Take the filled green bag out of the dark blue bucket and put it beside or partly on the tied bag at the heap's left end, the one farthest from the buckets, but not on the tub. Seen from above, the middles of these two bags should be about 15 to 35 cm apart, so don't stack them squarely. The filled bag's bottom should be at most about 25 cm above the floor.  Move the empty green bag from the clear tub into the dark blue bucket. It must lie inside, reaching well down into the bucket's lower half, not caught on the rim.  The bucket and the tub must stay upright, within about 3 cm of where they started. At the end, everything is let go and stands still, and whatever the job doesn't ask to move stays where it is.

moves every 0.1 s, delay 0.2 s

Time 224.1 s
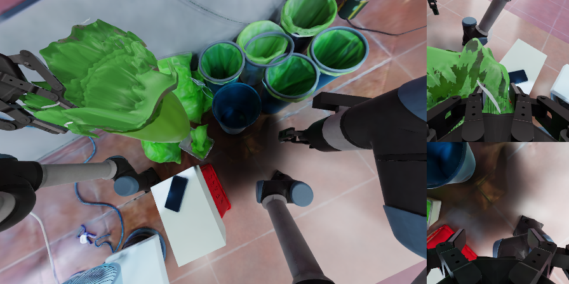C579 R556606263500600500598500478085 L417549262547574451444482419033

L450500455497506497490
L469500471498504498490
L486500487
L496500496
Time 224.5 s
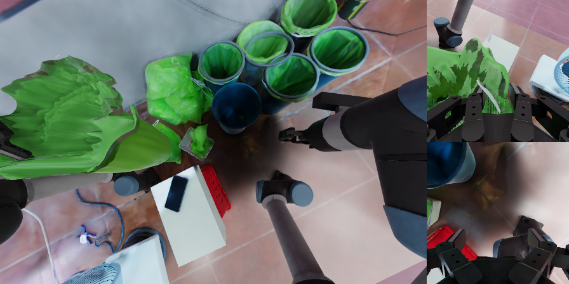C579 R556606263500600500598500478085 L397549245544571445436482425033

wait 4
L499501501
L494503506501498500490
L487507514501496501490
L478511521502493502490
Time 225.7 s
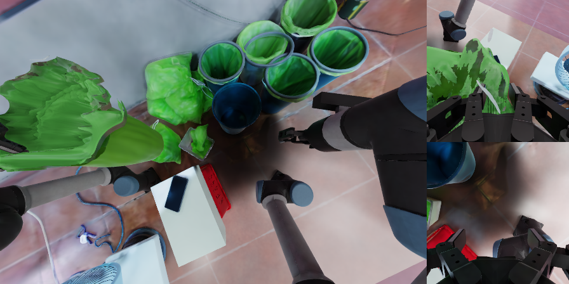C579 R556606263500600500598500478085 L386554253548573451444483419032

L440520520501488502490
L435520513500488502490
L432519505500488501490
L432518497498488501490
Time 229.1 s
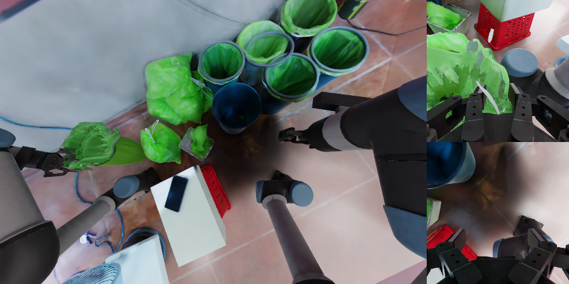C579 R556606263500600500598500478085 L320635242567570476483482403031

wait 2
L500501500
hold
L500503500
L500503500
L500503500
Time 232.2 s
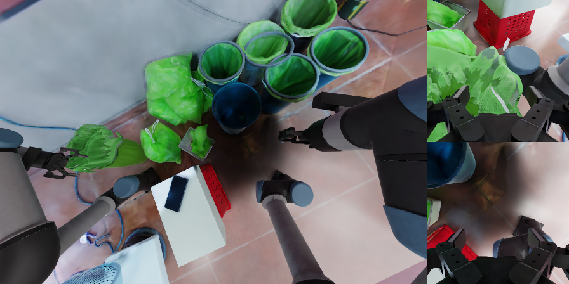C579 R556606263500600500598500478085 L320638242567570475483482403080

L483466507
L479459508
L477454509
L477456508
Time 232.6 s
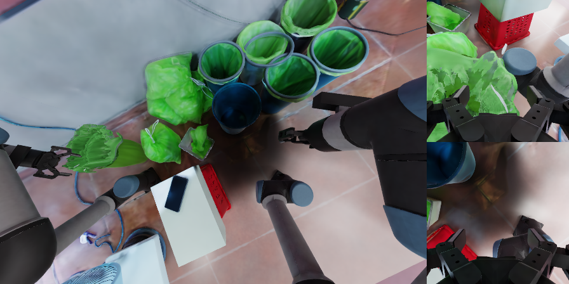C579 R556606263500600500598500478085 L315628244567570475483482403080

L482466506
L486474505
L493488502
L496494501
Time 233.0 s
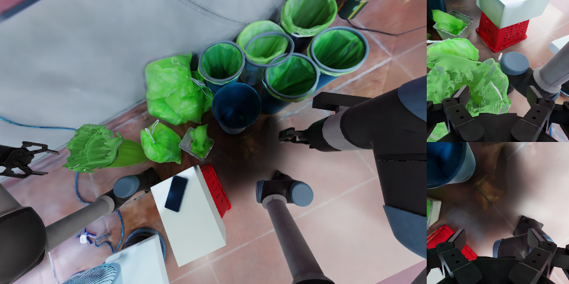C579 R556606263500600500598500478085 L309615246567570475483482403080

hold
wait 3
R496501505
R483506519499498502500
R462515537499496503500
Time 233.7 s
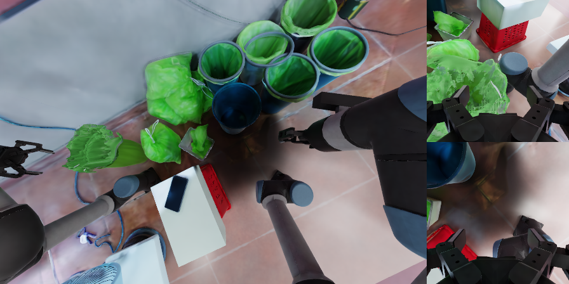C579 R556606263500600500598500478085 L308613246567570475483482403080

R437527551498494505500
R410540555497492506500
R386554548496491506500
R365567531495490506500
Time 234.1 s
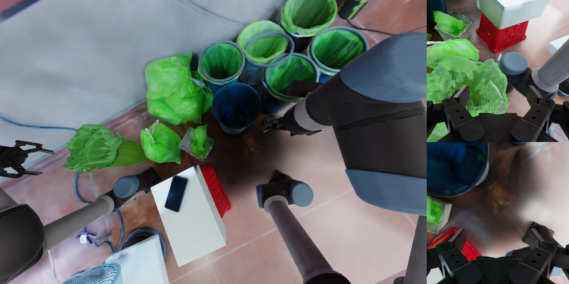C579 R537614279495600498599504484085 L308613246567570475483482403080

R408546512496494503500
R404552496495494503500
R397561481495494503500
R408556481496494503500
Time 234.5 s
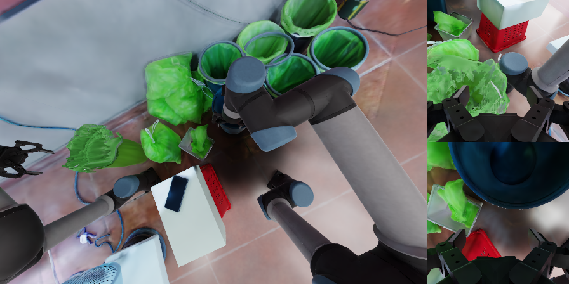C579 R501632286490599492599509493085 L308613246567570475483482403080

R418554469496495502500
R426554461496495501500
R414566450494494500500
R448542464496496500500
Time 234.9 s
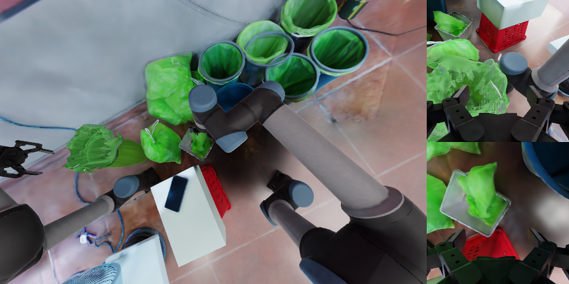C579 R465655276488598485599512500085 L308613246567570475483482403080

R477519482
R494505495
R499501499
R499502499
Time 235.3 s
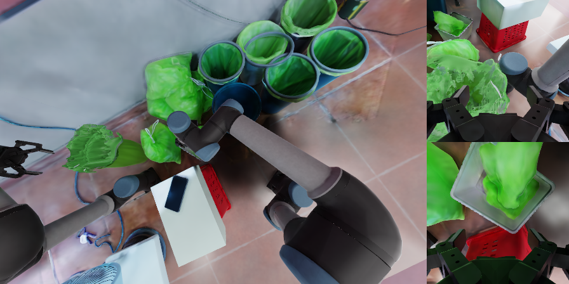C579 R453665267489598482599512503085 L308613246567570475483482403080

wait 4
R502515505501499500500
R509547516502498500500
R518576525503496500500
R520572522503497500500
R513540512
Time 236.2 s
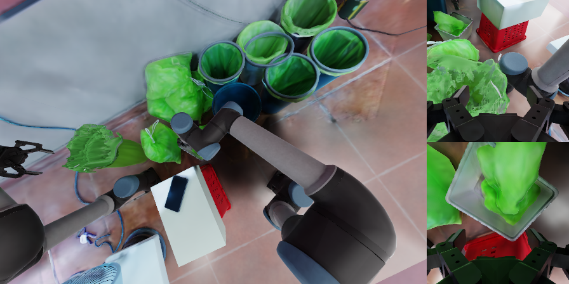C579 R455679272489598483599512505085 L308613246567570475483482403080

R505512504
R502501502
R502501501
hold
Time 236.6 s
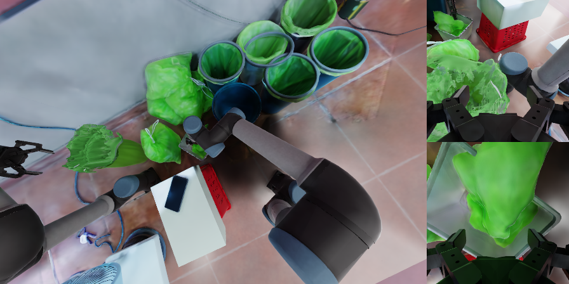C579 R458689274489598485599512507085 L308613246567570475483482403080

hold
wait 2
R498513499
R496537495500503500500
R495547492500504500500
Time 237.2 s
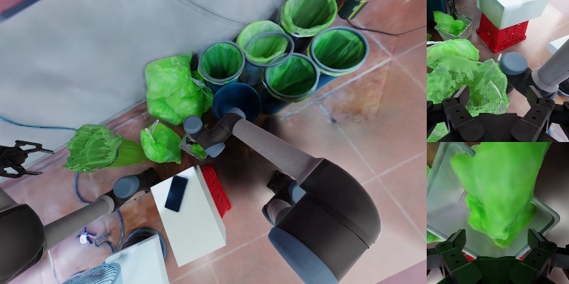C579 R458689275489598485599512507085 L308613246567570475483482403080

R497532493
R498510497
hold
hold
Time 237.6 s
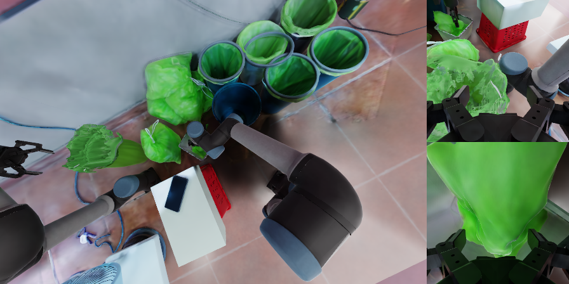C579 R457701273489598485599512503085 L308613246567570475483482403080

hold
R499500499500499500460
R499500499500499500460
R498499499499499501460
R497497499499499502460
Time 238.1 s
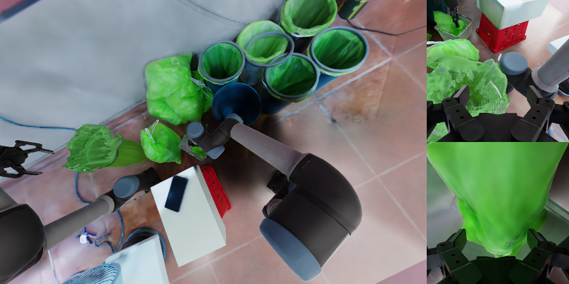C579 R457702272489598485599512504069 L308613246567570475483482403080

R495493499499499504460
R495491499500498506460
R495487499500498509460
R495485499500498510460
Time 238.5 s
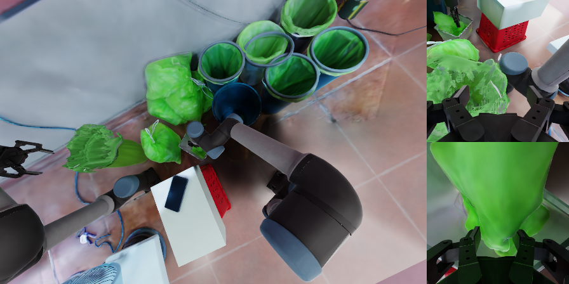C579 R455700272485598484599516505040 L308613246567570475483482403080

R495478499499498508463
R495474500499498506466
R497464500500498503469
R498457501501499502471
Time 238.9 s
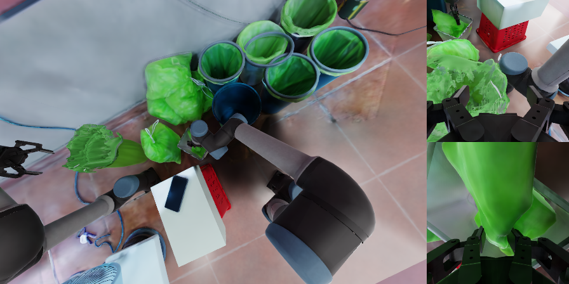C579 R453693271476595482596526508029 L308613246567570475483482403080

R499444501501500501473
R500438501500500501474
R500433501500500500474
R500434502
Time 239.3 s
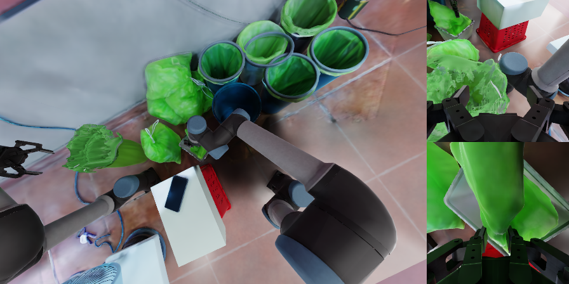C579 R452677271475595482596527508026 L308613246567570475483482403080

R500434502507501497490
R501433502513503494490
R501432502517504491490
R501432502516504490490
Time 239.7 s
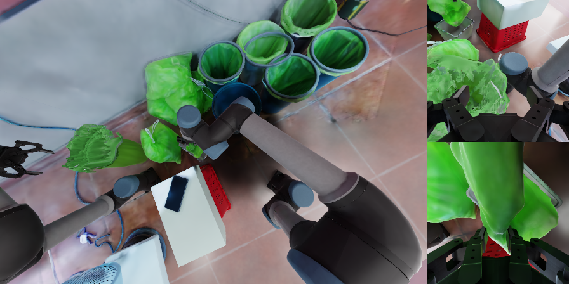C579 R452654271478597489597523509026 L308613246567570475483482403080

R501433502516503490490
R501433501517504490490
R501436501517504490490
R501440501516504490490
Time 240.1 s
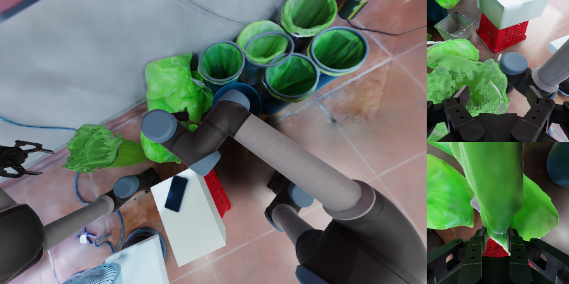C579 R453631272491599509599509507025 L308613246567570475483482403080

R501463501510502494490
R500484501504501497490
hold
hold
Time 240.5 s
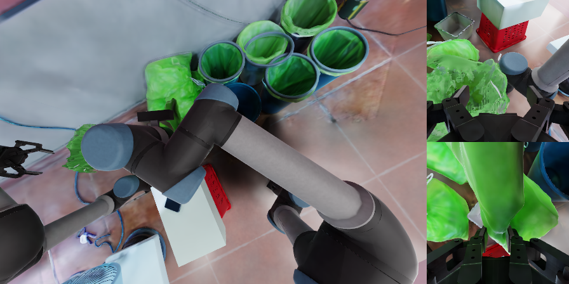C579 R453616272500597523600499504025 L308613246567570475483482403080

hold
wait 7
R508498507
R528495525
R556492547499500501490
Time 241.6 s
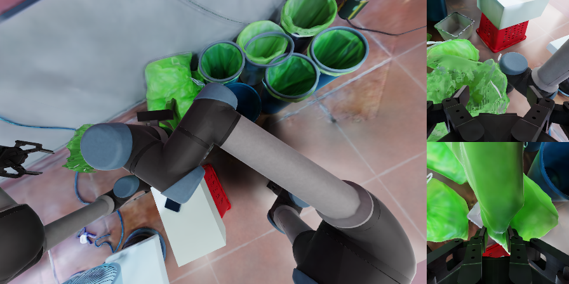C579 R453616273500597523600499504025 L308613246567570475483482403080

R584490564498500502490
R603491567498500503490
R613493561
R612496547501500502490
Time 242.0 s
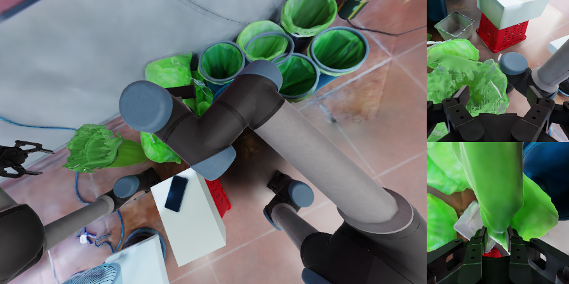C579 R479612292499598522600501504025 L308613246567570475483482403080

R601499534501500502490
R580502520502500502490
R551503511
R523503504
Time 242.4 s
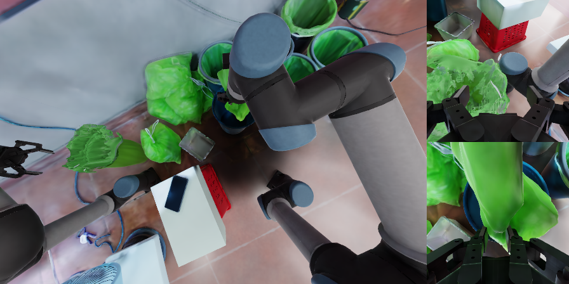C579 R516611307496597523600503504025 L308613246567570475483482403080

R506502501
R500502500
R499503500
R499503500
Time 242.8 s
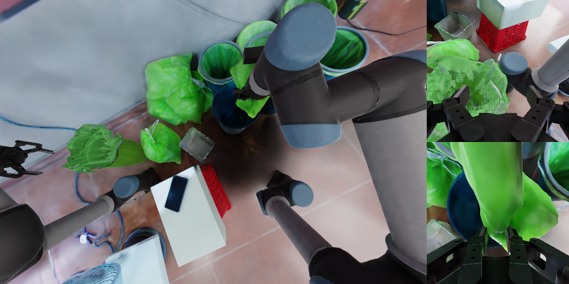C579 R522611307496597524600503504025 L308613246567570475483482403080

R499503500
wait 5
R499505503
R496519509
R492540516
R489561522
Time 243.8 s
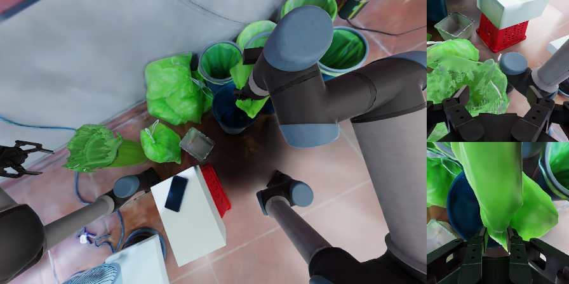C579 R521613309496597523600503504024 L308613246567570475483482403080

R487577523
R488588520
R489595513
R493596505
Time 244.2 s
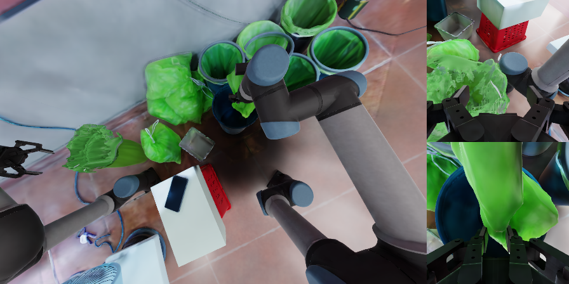C579 R517639316496597523600503504024 L308613246567570475483482403080

R495592498
R499583491
R500570488
R502553487
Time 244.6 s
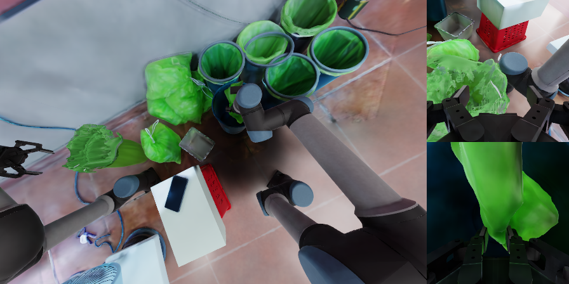C579 R515672317496597523600504504024 L308613246567570475483482403080

R501533491
R501514495
R500503499
hold
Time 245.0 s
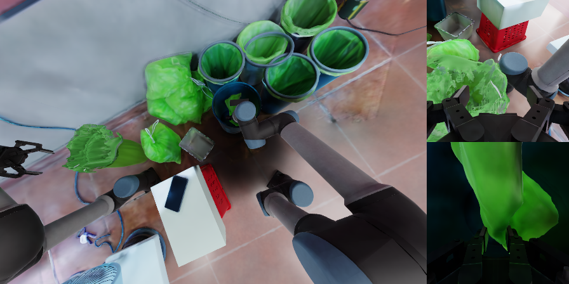C579 R516686313496597523600504504024 L308613246567570475483482403080

hold
hold
R500502500500500500540
R500504500500500500540
R500507500500500500540
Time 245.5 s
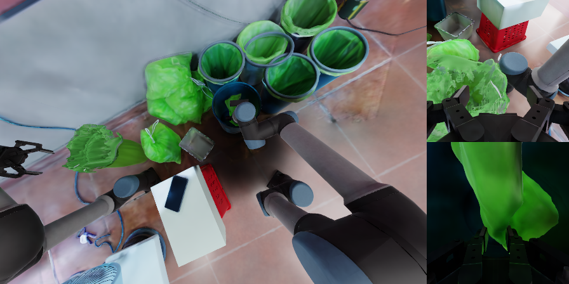C579 R516686313496597523600503504024 L308613246567570475483482403080

R500509500500500500531
R500510500500500500520
R500509500500500500508
R500506500
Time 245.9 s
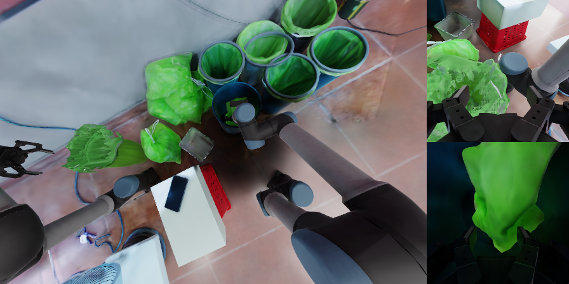C579 R516689313496597523600503504064 L308613246567570475483482403080

R500504500
R501490497
R502477494
R502457492
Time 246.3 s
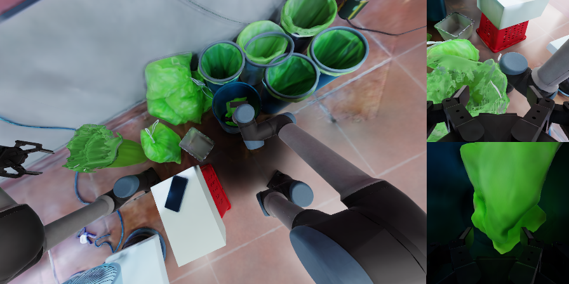C579 R516690313496597523600503504064 L308613246567570475483482403080

R501447493
R500437496
R500436498
R499435501
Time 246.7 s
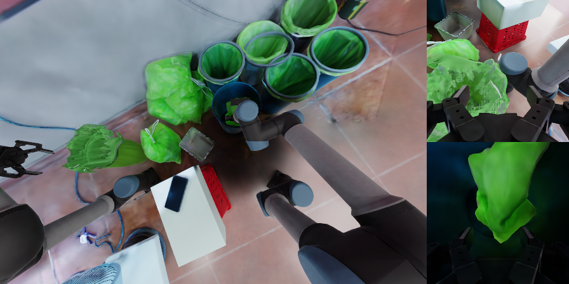C579 R516674310496597523600503504064 L308613246567570475483482403080

R499436502
R499437504
R499438504
R500450503
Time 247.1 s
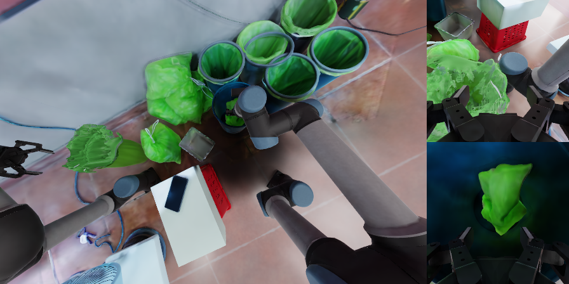C579 R516652310496597523600503504064 L308613246567570475483482403080

R500461502
R500480501
R500489501
R501497501
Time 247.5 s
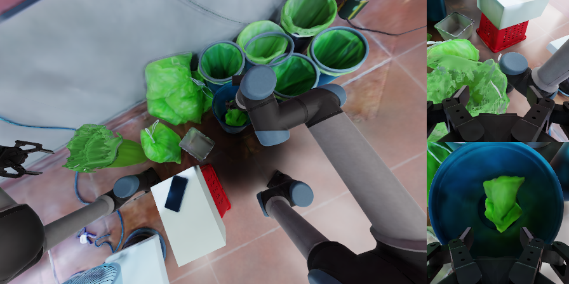C579 R516638311496597523600503504064 L308613246567570475483482403080

R501497501
hold
hold
hold
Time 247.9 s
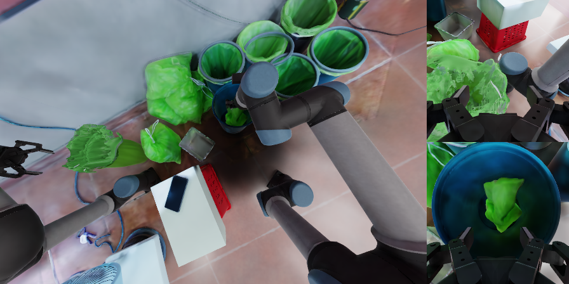C579 R516637311496597523600503504064 L308613246567570475483482403080

hold
hold
hold
hold
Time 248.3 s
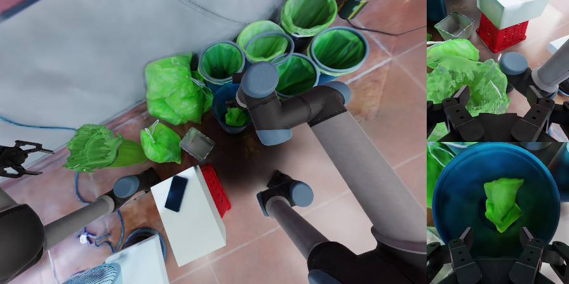C579 R516637311496597523600503504064 L308613246567570475483482403080

hold
hold
hold
hold
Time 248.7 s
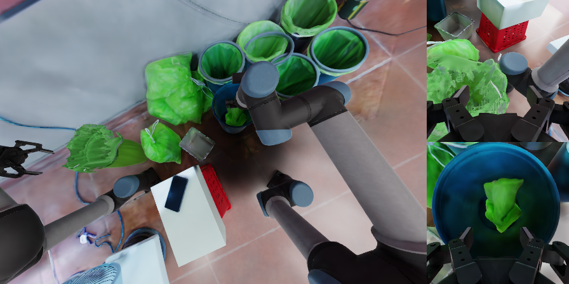C579 R516637311496597523600503504064 L308613246567570475483482403080

hold
hold
hold
hold
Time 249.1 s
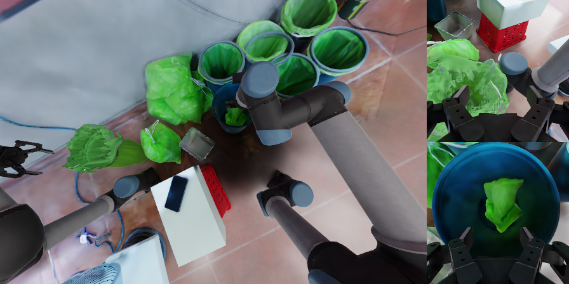C579 R516637311496597523600503504064 L308613246567570475483482403080

done
